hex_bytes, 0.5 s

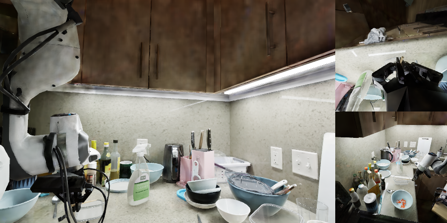R -316 306 600, -2 95 32, -100 0 -6, 8. Camera 383, 0 -7 100, 100 -3 0

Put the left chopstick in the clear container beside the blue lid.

8067FD801800800800FED
